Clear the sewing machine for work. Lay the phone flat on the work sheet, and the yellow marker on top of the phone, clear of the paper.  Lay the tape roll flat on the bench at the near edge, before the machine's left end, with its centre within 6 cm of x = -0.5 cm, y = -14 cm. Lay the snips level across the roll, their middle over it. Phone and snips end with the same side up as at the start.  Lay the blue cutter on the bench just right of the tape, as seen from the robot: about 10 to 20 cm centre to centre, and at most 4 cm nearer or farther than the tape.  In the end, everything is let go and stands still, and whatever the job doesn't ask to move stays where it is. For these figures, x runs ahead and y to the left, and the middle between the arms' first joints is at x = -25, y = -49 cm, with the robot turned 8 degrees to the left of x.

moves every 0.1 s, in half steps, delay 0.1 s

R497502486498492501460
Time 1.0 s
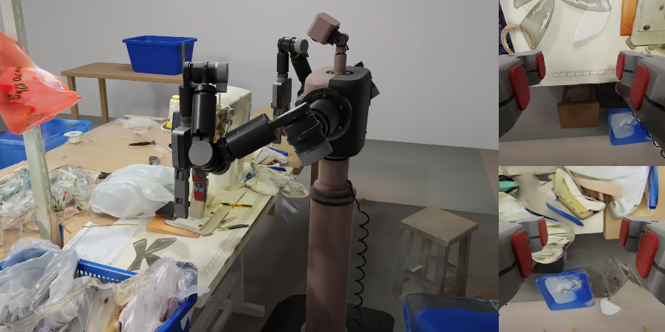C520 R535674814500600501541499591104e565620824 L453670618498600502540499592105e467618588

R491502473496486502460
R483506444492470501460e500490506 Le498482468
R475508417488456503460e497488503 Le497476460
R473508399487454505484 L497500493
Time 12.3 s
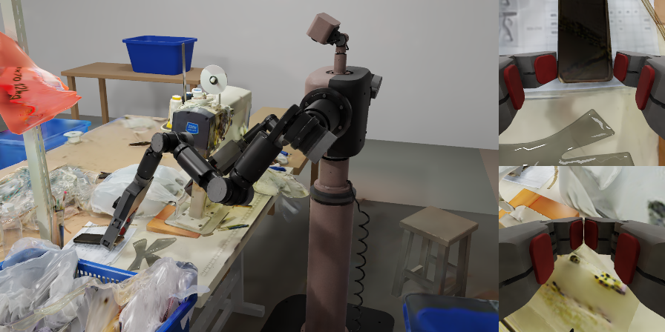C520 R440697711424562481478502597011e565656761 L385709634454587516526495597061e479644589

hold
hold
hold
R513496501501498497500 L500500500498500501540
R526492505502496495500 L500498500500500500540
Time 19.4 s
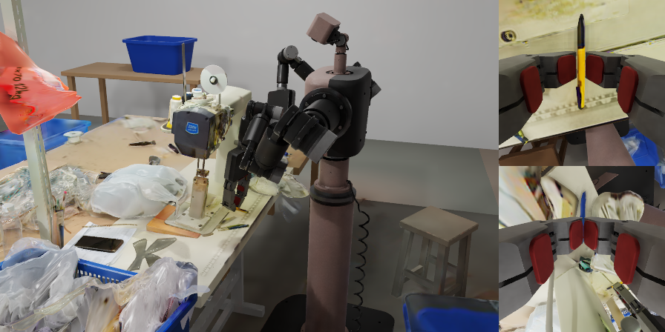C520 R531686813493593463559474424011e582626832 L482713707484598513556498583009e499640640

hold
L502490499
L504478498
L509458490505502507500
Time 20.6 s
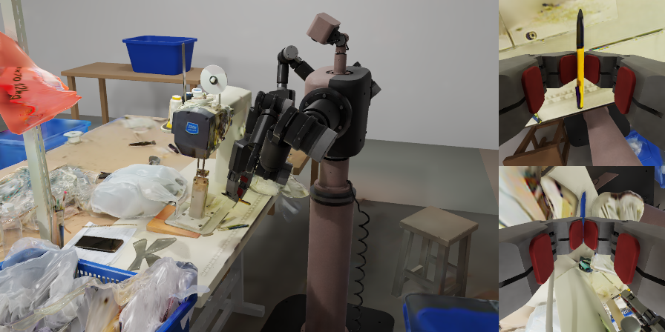C520 R531686813493593463559474424011e582626832 L485701703479596518558498581009e504643641

R500500500500500500540 L499500472503496497500
R500500500500500500540 L497504441503492492500
R500500500500500500540 L493502414504488488500
R500500500500500500538 L483502390502488488500e473532446
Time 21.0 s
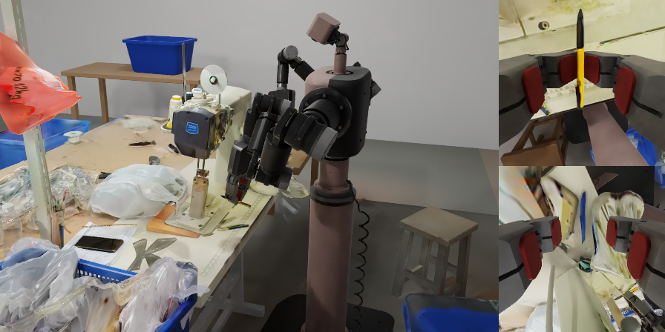C520 R531686813493593463559474424079e582626832 L484701694482596519555494583009e503647636

R500500500500500500520 L475500376500488489500e468528439
R500500500500500500505 L454500378497494493500
L441500384497500497500
L422498394497504503500
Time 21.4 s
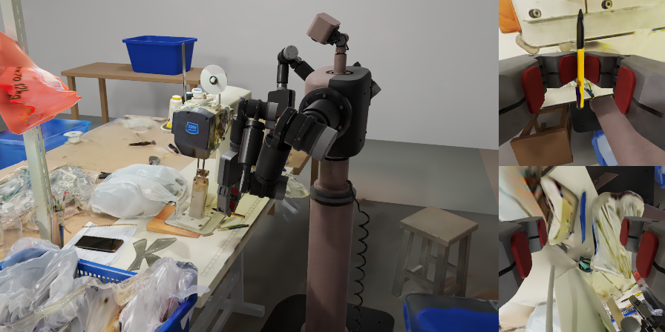C520 R531686813493593463559474424106e582626832 L477701669487598517549491587009e497653624

L405496407499508507500
L390496422500506511500
L382496434503502514500
L375498448503498514500e464486409
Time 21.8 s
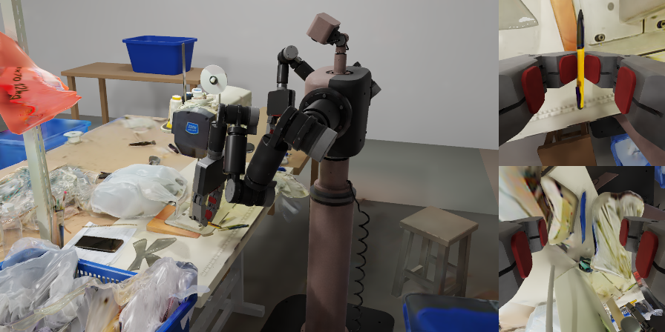C520 R531686813493593463559474424106e582626832 L456700651482597518555495583009e488653607

L371502456505494513500e473482420
L368502464505490513500
L369502470505486511500
L369502476504482509500
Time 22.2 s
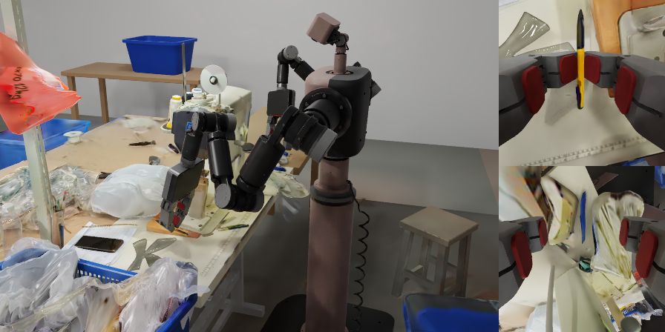C520 R531686813493593463559474424106e582626832 L429701643472594521552496586009e482649592

L368502479502480510500
L368500485501480508500
L369500487500478506500
L371498491501476508500
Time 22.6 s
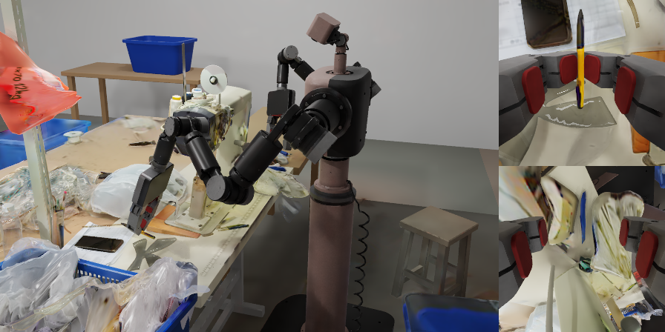C520 R531686813493593463559474424106e582626832 L401702640464591518539497592009e477642591

L376498493501476508500
L400514494500482504500
L422528495500488504500
L457532496499494503500
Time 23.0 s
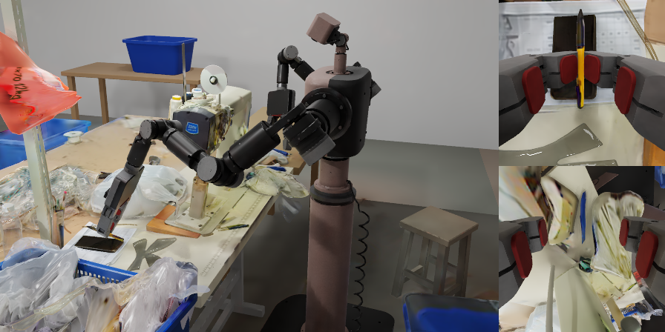C520 R531686813493593463559474424106e582626832 L378703638457589513525498597009e471632597

L482528499
L494516500
L500504500
hold
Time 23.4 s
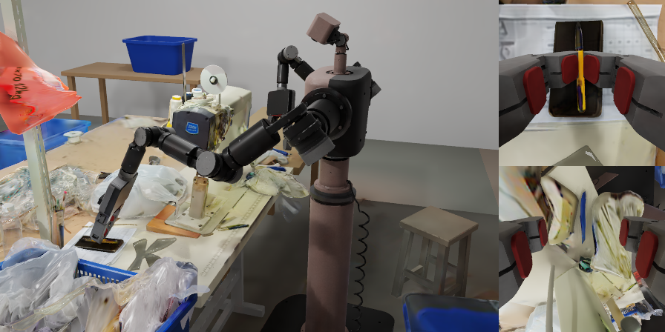C520 R531686813493593463559474424106e582626832 L372708638456589512522499597009e470629600

hold
L500496500500500500540
L500492500500500500540
L500488500500500500540
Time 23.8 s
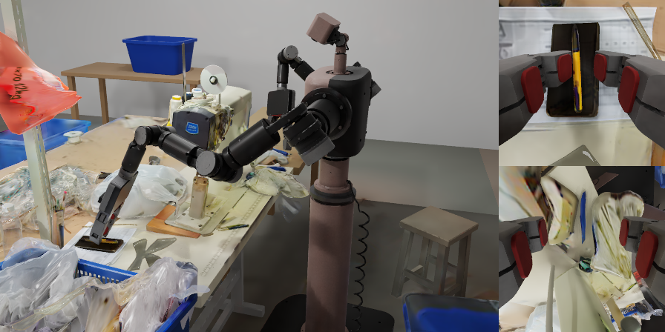C520 R531686813493593463559474424106e582626832 L372707639455589512523498597037e470629600

L501490497500500500540
L501480497500500500540
L504472498500500500526
L518452486497508499510
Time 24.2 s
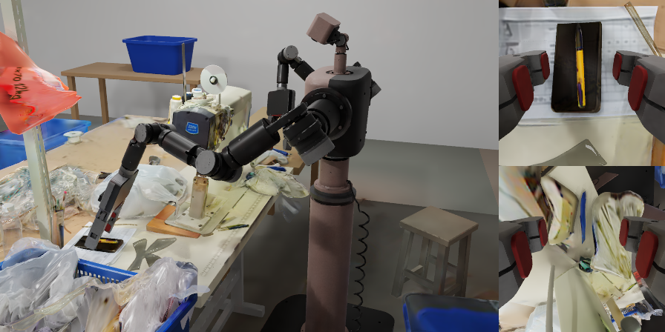C520 R531686813493593463559474424106e582626832 L373705638456589511523499597101e470628598

L532438472497518497500
L552458444491540493500
L574484422483558490500
L581492413481562491500
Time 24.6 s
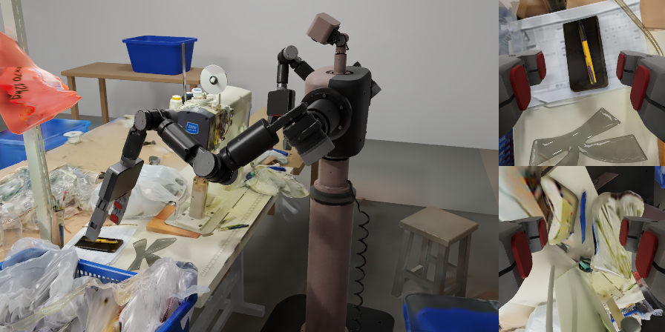C520 R531686813493593463559474424106e582626832 L382695629462591515545504589106e469626590

L581494413483562490500
L582498410483562490500
L582496410483562490500
L583496412480562489500
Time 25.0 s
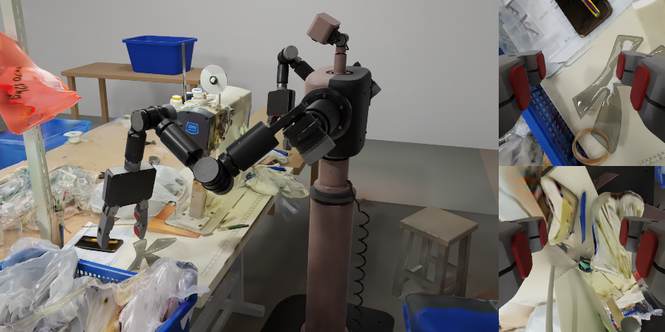C520 R531686813493593463559474424106e582626832 L400694611478596517582510556106e471625573

L581496413480564489500
L583496412482564488500
L583496412483562490500
L573496425484556492500
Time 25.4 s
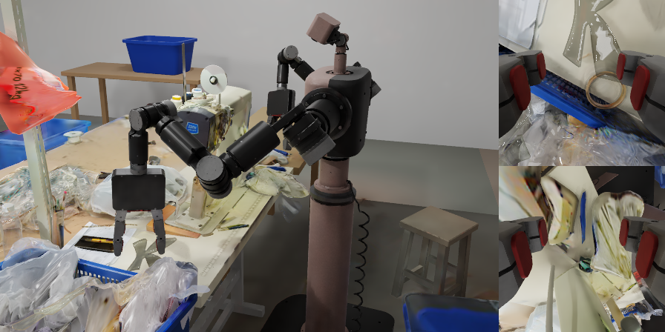C520 R531686813493593463559474424106e582626832 L418694592493599510599507508106e474620562

L565498432484548492500
L544500454489534494500e515486468
L527500471494520496500e512488476
L514500486497508499500
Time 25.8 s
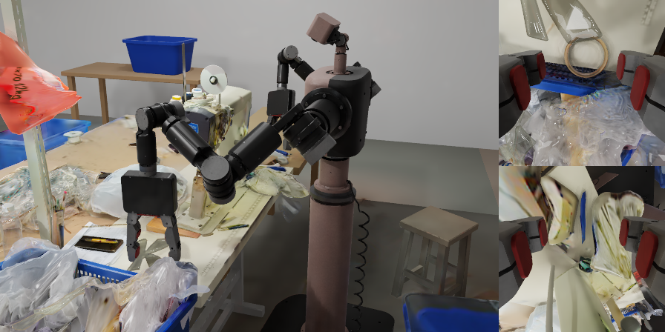C520 R531686813493593463559474424106e582626832 L430693580499600502597501477106e477618555

L503500497
hold
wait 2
L502510499
L500520500500502500500
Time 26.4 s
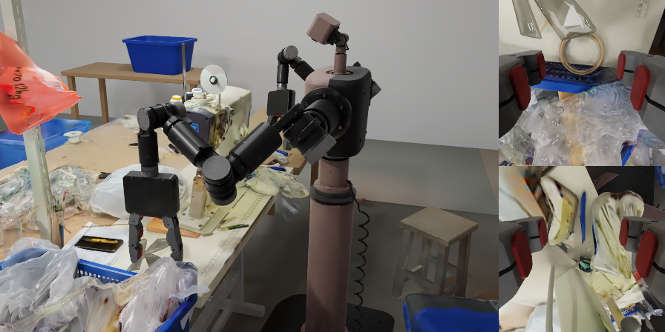C520 R531686813493593463559474424106e582626832 L431694579500600501597500474106e478618554

L501538502499504498500
L503554501499506498500
L505560502
L504560500499504498500
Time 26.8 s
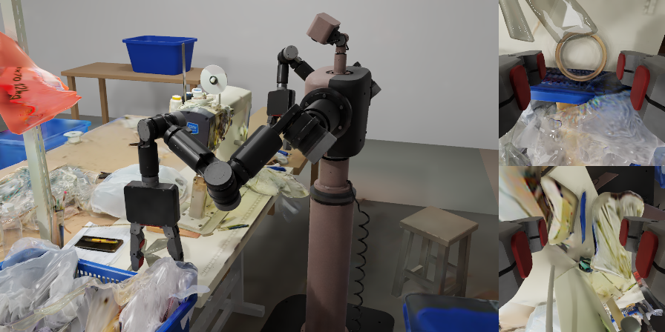C520 R531686813493593463559474424106e582626832 L431702580501600501596500472106e479622553

L503544501
L504530500500502500500
L503514501
hold
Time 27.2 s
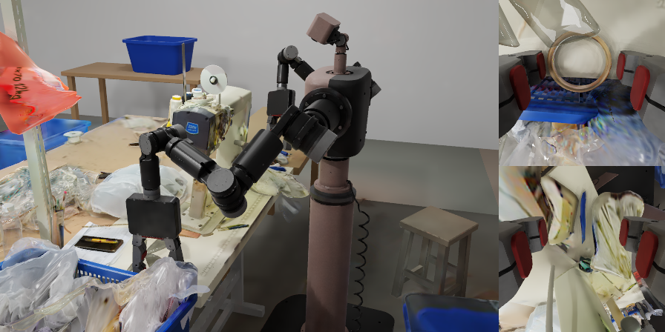C520 R531686813493593463559474424106e582626832 L432711580501600501595499470106e481626553

hold
hold
L500502500500500500468
L500506500500500500468
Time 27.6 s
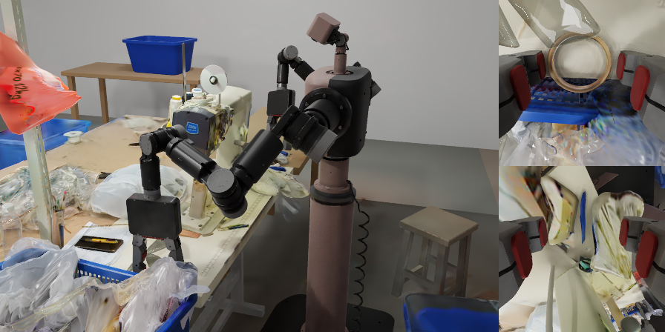C520 R531686813493593463559474424106e582626832 L431711580500600501595500470095e481626553

L502506499
L500502500500500500508
L500488500500500500505
L501474502500500500505
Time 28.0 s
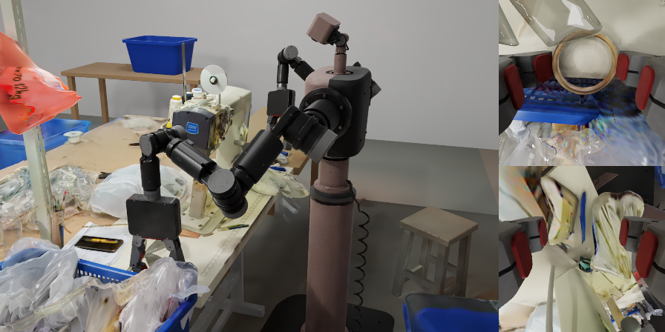C520 R531686813493593463559474424106e582626832 L432711580500600501595500470077e481626553

L500452504500500500505
L498436505500500500505
L495428504501500502505
L496426502501500502506
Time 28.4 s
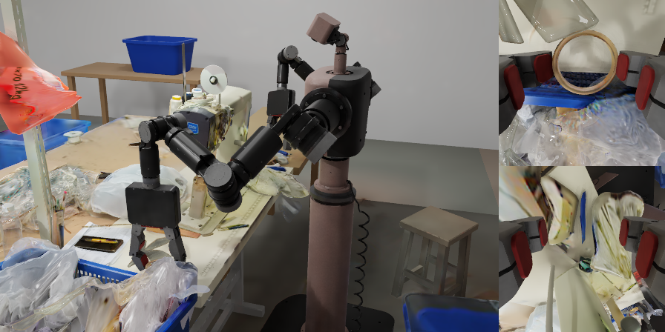C520 R531686813493593463559474424106e582626832 L432701580501600500595499470077e479621554

L496442502500500500506
L496462502500500500505
L498482501501500502505
L498494501501500502505
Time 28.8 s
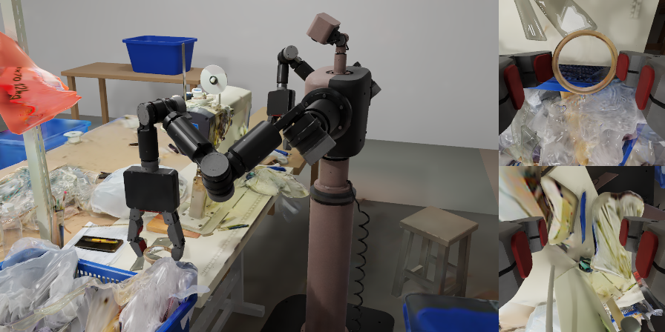C520 R531686813493593463559474424106e582626832 L432690580500600500595500470077e476616555

L500500500500500500505
L500500500500500500506
L500500500500500500506
L506502510500502500505
L513502521500504500505
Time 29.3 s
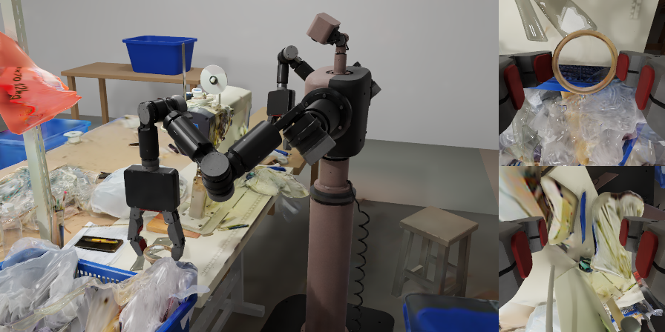C520 R531686813493593463559474424106e582626832 L432690581500600500595500469077e476616555

L529506544500506500506
L543510567500508500506
L557514585500512500505
L563516595500514500505
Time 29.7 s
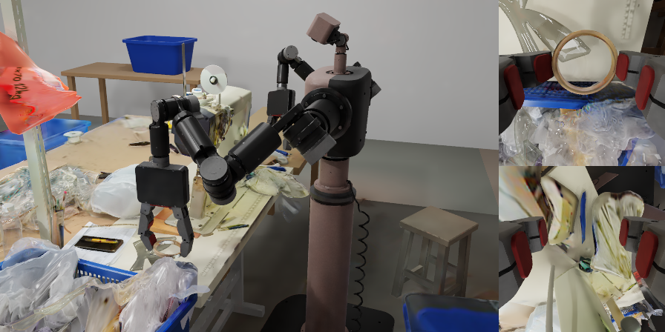C520 R531686813493593463559474424106e582626832 L437691589500600501594500467077e476619557

L564520597500514500505
L565524599500512500505
L566528598499512498505
L564530597499510498506
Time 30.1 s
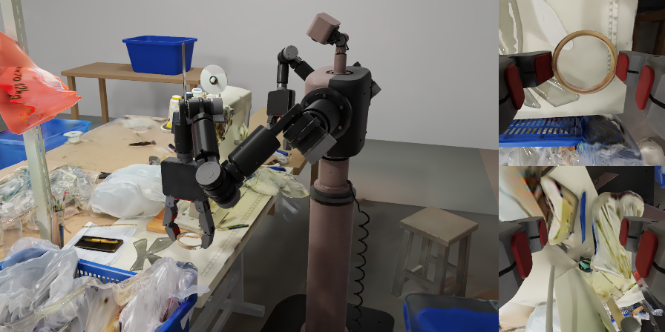C520 R531686813493593463559474424106e582626832 L453696612501600500591500458077e473627568

L563532595500510500506
L563532595500510500506
L549542573500506500505
L533552549500504500505
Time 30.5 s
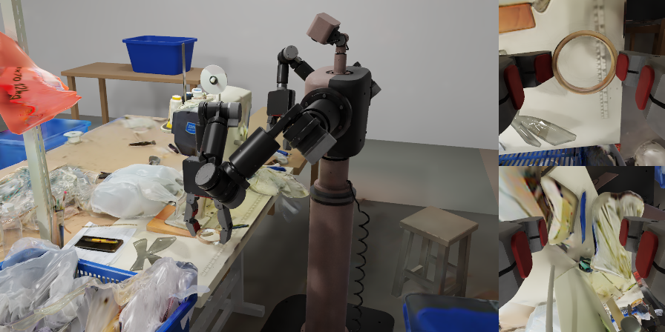C520 R531686813493593463559474424106e582626832 L466703632501600500588499453077e472633583

L521544526500502500506
L512532512500500500506
L503516503500500500505
L503504501499500498505
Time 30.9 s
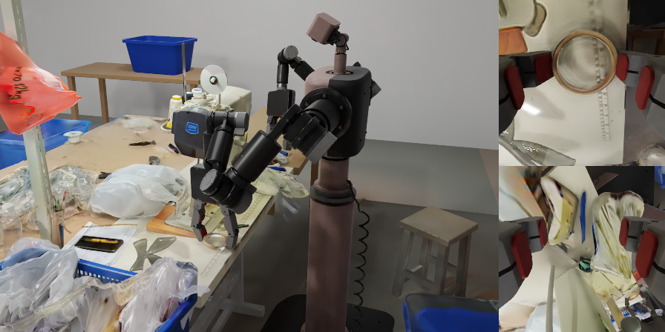C520 R531686813493593463559474424106e582626832 L469710637500600500588500452077e474639587

L500500500500500500506e504508505
L500500500500500500506e506508504
L503500501500500500505
L501500502500500500505
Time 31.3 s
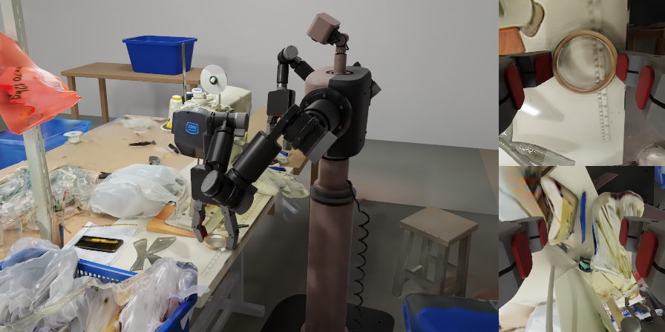C520 R531686813493593463559474424106e582626832 L470711637501600500588499452077e475640587

L500500500500500500505
L500498500500500500537
L500498500500500500538
L499486503504500498511
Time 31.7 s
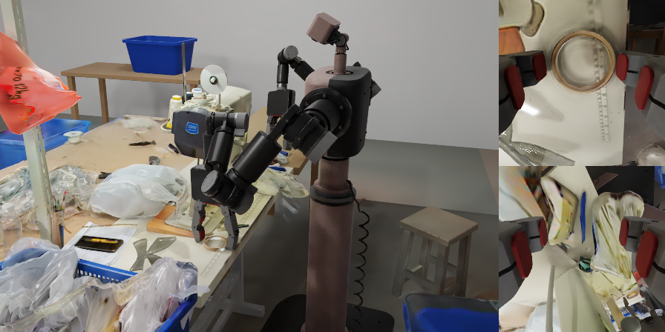C520 R531686813493593463559474424106e582626832 L470711637501600500588499452100e474640587

L500472504505500496500
L502452516520502490500
L506438530534502484500
L513454542548502476500
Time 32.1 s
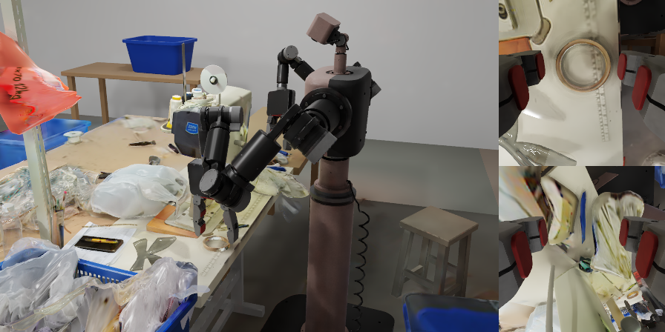C520 R531686813493593463559474424106e582626832 L471704640507599510587499451106e475638583

L523472551559504469500
L527490545559502465500
L525500546559500465500
L527504545561496464500
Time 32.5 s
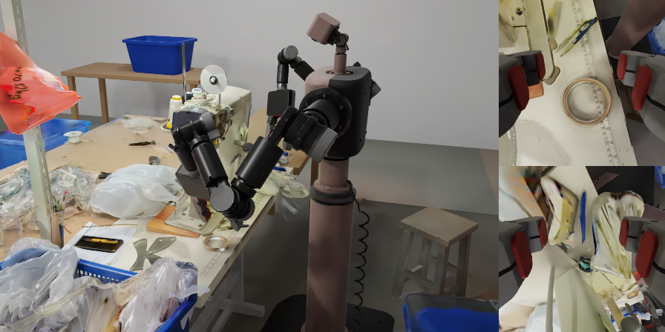C520 R531686813493593463559474424106e582626832 L476698651529582549584502446106e484644569

L529506544561496464500
L524506538553496467500e531536522
L520504533548494469500
L513500525534496477500
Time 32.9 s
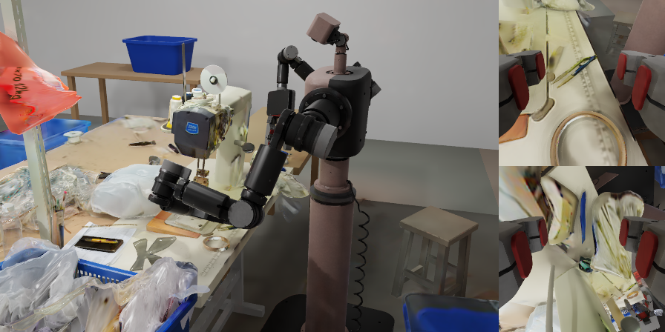C520 R531686813493593463559474424106e582626832 L481700659544545577586504449106e493653568

L507500517520498485500
L501498508508498494500
hold
hold
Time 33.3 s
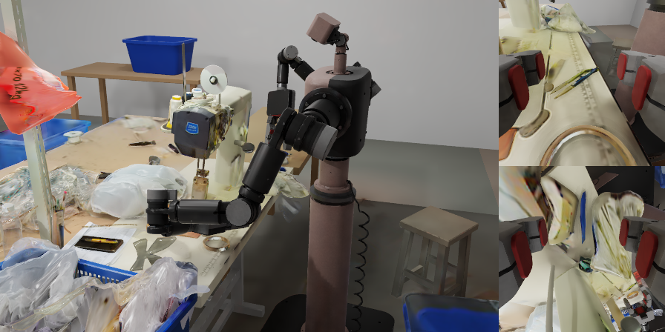C520 R531686813493593463559474424106e582626832 L482700662546531583587503451106e491653572

hold
hold
L502512504
L500524506
L499536509
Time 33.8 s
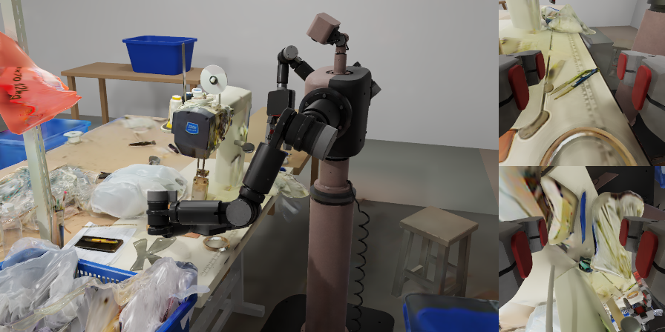C520 R531686813493593463559474424106e582626832 L482701662546530584587503451106e491653572

L499542509
L507530497
L515518485
L524510475
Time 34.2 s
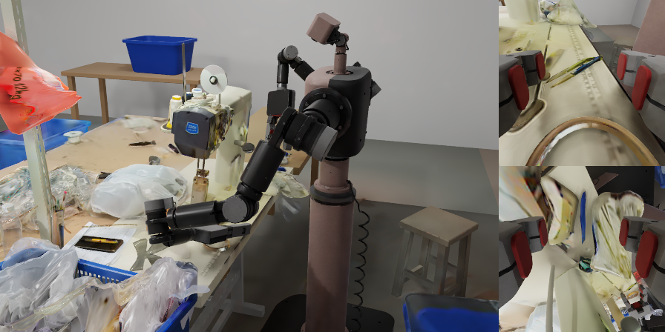C520 R531686813493593463559474424106e582626832 L483708663546530584587503451106e490652574

L528504469
L529502466
L529502466
L527502471
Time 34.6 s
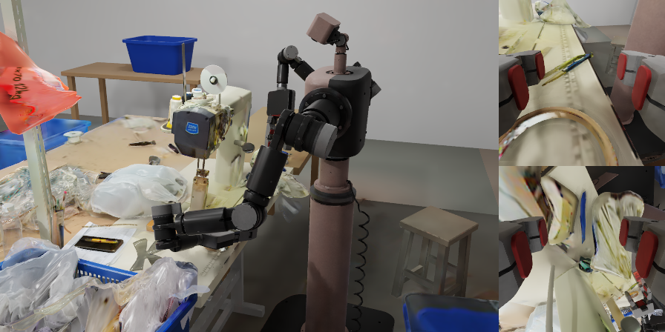C520 R531686813493593463559474424106e582626832 L488708658546530584587503451106e495655570

L522500476
L503498503500502500500
L487496527500504500500
L481492538500506500500
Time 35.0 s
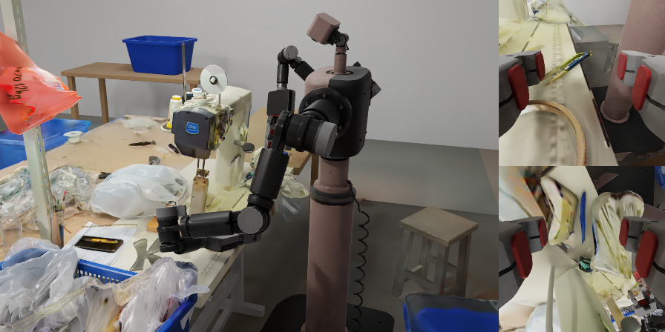C520 R531686813493593463559474424106e582626832 L491708654546530583587503450106e498656568

L481492538
L489494522
L498496505
hold
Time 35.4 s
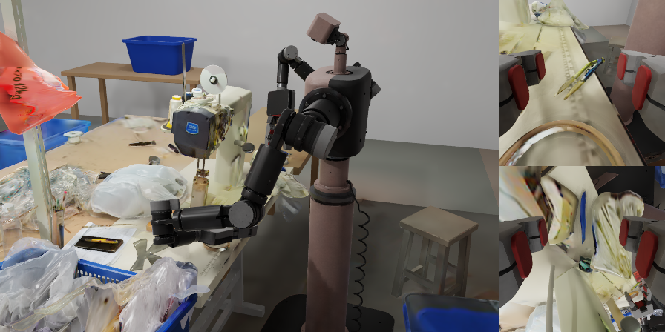C520 R531686813493593463559474424106e582626832 L488707660548530582586503449106e493655572

hold
hold
L509502507500504500472
L517506515500504500472
L524506522500504500500
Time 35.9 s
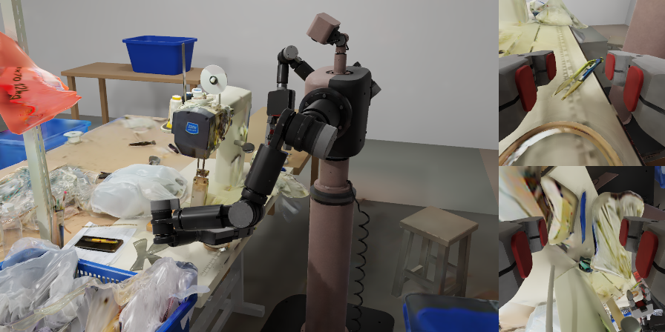C520 R531686813493593463559474424106e582626832 L489708661549530582585503447077e493655573

L531508524500506500500
L510506524500502500500
L487502525500496500500
L475500523
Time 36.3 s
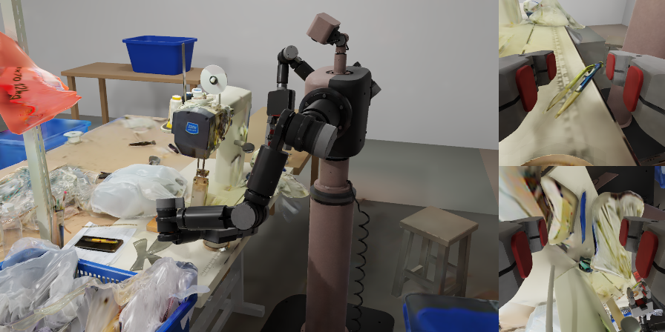C520 R531686813493593463559474424106e582626832 L493709665551530580584503445078e495657575

L472500522500496500500
L469500524500494500500
L471500523500494500500
L473500520
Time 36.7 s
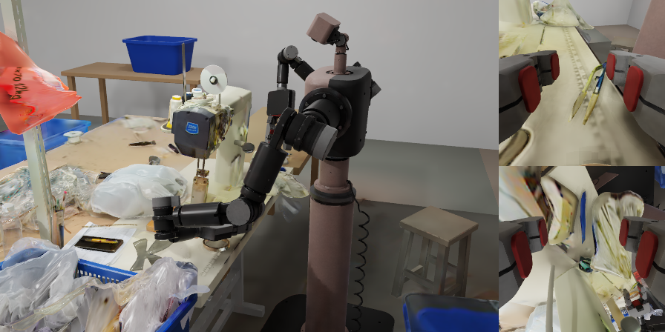C520 R531686813493593463559474424106e582626832 L488708671548530582586504448078e492655578

L500500500500500500500
L500500500500500500500
L494514500
L493500505
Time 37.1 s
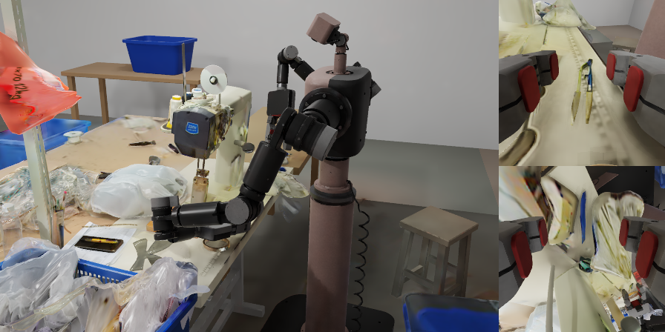C520 R531686813493593463559474424106e582626832 L486709671548530583586504449076e491655579

hold
hold
hold
L501500491500500500471
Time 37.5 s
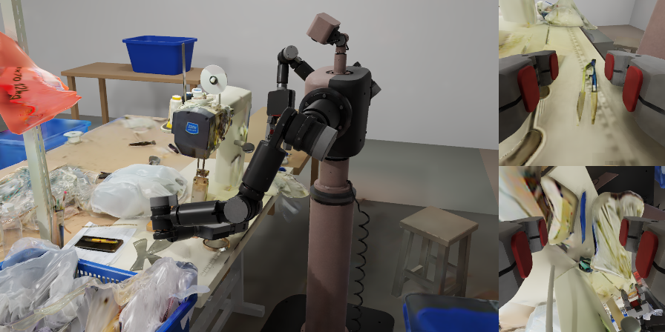C520 R531686813493593463559474424106e582626832 L485709672547530583586504450073e490654579

L499500483500500500471
L497498477500502500523
L498498475
L497498477
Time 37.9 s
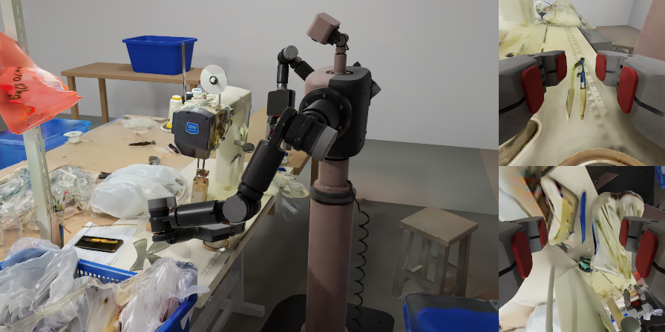C520 R531686813493593463559474424106e582626832 L485709668548530583586503449048e489653578

L499498481
L498502490
L498506496
hold
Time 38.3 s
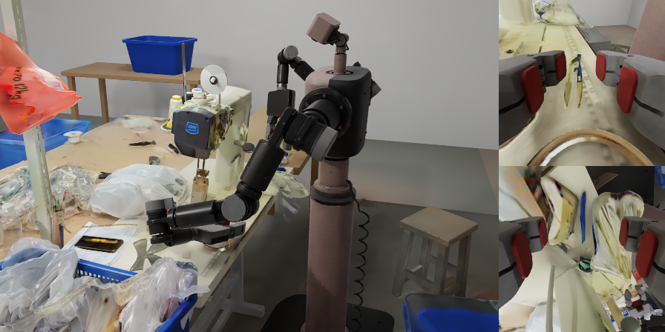C520 R531686813493593463559474424106e582626832 L485709665548530582586503449048e488652577

hold
hold
hold
L500488500
L500474500
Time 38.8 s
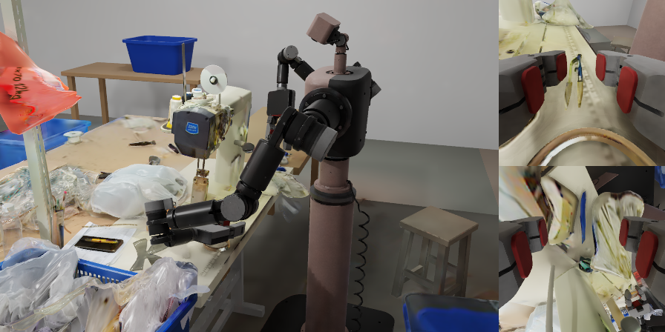C520 R531686813493593463559474424106e582626832 L485709665548529583586503449047e488652577

L492468497501498502500
L483466496501494502500
L488496496
L497526497
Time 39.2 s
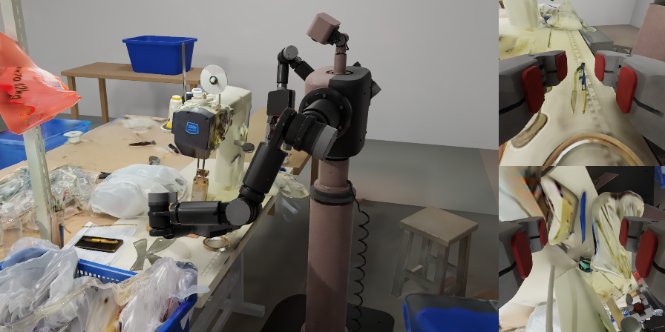C520 R531686813493593463559474424106e582626832 L483703665546530584587504451047e491653574

L500530500
L499524503
L498516501
L498508501
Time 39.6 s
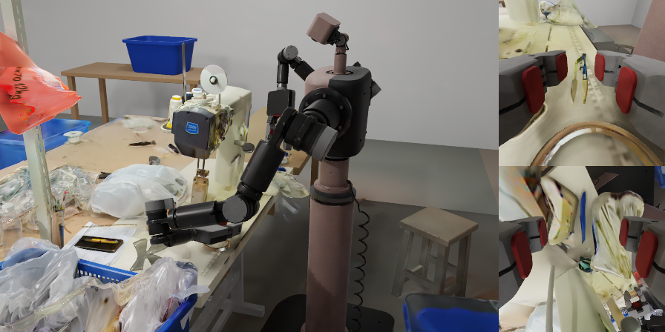C520 R531686813493593463559474424106e582626832 L482708665545530584587504451047e489652576

hold
hold
hold
hold
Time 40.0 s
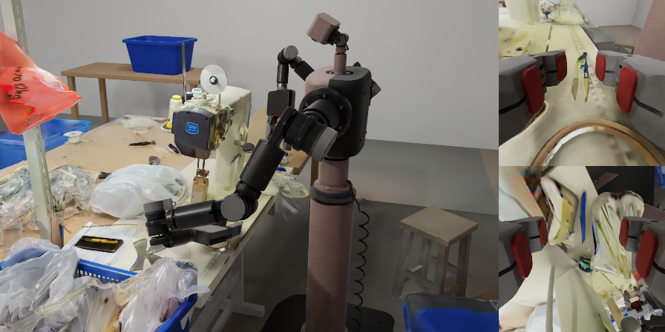C520 R531686813493593463559474424106e582626832 L482709665545530584587504452048e488651577

hold
hold
L500502500500500500472
L500504500500500500472
hold
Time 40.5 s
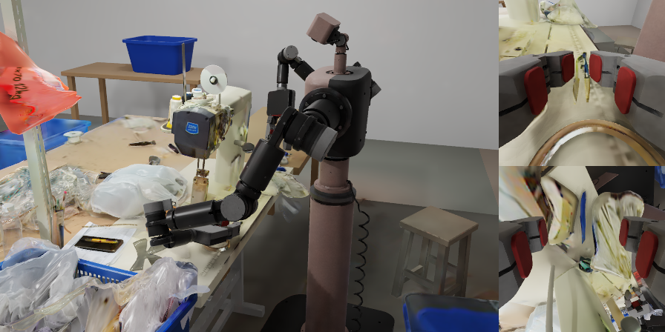C520 R531686813493593463559474424106e582626832 L482709665545530584587504451019e488651577

L502502499500500500506
hold
hold
hold
